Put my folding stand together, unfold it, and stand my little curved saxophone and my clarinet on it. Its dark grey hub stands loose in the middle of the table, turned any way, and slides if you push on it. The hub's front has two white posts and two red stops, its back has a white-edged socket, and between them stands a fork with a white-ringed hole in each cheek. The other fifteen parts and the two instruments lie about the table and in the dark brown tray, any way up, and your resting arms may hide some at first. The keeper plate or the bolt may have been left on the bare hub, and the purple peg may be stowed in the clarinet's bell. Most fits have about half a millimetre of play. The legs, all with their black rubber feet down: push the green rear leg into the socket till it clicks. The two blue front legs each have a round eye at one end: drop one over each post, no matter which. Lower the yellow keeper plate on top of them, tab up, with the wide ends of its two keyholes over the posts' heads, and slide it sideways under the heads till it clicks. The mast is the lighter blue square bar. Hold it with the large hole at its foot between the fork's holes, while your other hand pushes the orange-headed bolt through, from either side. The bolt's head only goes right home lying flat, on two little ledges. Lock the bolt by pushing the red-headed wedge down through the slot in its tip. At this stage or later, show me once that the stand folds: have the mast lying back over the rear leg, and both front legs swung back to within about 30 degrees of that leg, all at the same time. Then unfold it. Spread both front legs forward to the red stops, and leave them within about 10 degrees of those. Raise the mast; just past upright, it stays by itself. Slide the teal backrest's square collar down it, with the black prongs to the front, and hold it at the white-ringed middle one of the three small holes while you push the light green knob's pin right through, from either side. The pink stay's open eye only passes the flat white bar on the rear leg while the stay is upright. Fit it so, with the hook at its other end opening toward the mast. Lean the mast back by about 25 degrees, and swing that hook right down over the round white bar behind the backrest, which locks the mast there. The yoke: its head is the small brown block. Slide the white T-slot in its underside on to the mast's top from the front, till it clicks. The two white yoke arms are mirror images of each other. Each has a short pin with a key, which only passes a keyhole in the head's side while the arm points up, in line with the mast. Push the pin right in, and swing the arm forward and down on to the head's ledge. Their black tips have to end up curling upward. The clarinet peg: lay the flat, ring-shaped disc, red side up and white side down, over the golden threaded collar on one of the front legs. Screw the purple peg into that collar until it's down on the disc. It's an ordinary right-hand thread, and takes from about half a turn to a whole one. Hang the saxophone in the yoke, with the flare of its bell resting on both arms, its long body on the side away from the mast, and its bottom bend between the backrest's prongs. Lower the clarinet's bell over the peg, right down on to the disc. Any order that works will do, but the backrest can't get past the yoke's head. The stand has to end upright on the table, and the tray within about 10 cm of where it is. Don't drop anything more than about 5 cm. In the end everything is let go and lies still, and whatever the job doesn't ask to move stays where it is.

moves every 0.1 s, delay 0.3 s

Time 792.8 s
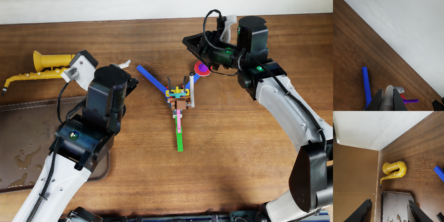C569 R513661359420535550544590508034 L470645331495546588569438537010

R507507483521483491500 L511521476497511527491
R507507484522482491500 L514522479497511527491
R506508483521482492500 L517522482497511528491
R506508483522482493500 L521522486497510528491
R505509483522482493500 L523521489497510527491
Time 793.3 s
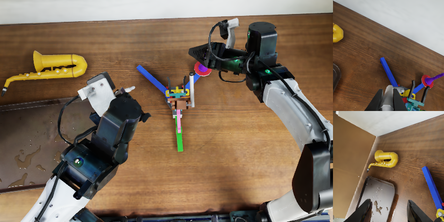C569 R518664354416534542550578537034 L474652319495548587589463526010

R504509485519484495500 L526521495497507523491
R502507487517487496500 L526520499497505518491
R501507489513489497500 L524516501498503514491
R500506491509491498500 L521510501499502510491
R500505493507493499500 L519505501501502507491
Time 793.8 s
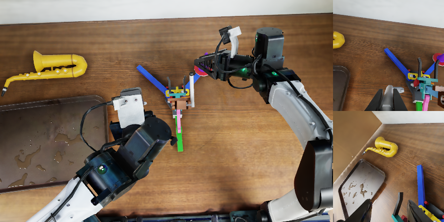C569 R521668349411532534546561564034 L483659314493549587599490513010

R501506493506493499500 L518500502501501504491
R501508493505494499500 L517497503
R501507494506494499500 L517496504
R500508493505494500500 L517494504
R501508494505494500500 L518494503
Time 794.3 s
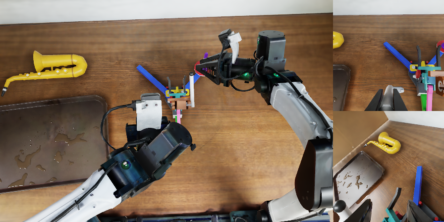C569 R522669347410530530542550576034 L489665313490551586599502510010

R501508494505494500500 L518495503
R500506496503495500500 L515495503
R499507496500496500500 L512495503
R499507497498497500500 L510494502
R499506499498498501500 L510493502
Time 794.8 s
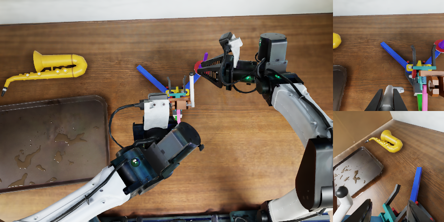C569 R523670345408528528538541583034 L492666314490551586599503510010

R499505500 L510494502
R499505500497499501500 L507496501
R499505500497499501500 L504498501
R499505501 L502499500
R499504501
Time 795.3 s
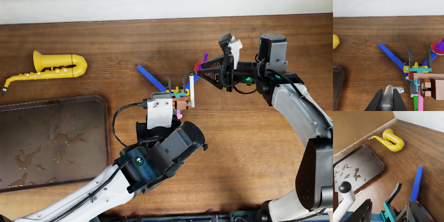C569 R523670344408528526536540584034 L494664314490550586599502510010

hold
hold
R502503497506496499500 L506500501
R503507493513493498500 L512500501
R504509490519489498500 L510500501
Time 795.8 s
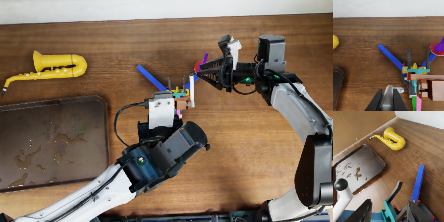C569 R523671344407528525535542584034 L495664314490550586599502510010

R503511487522488498500 L504501500
R502514485524487498500
R501514484525486499500
R501514484525486500500
R500513485526487500500
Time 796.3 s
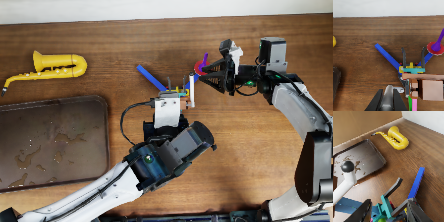C569 R524673342406526521528527592034 L498664315490550586599503510010

R499513484527487501500
R498512484527488501500
R497512484526488502500
R496512484526488503500
R494511484526489504500
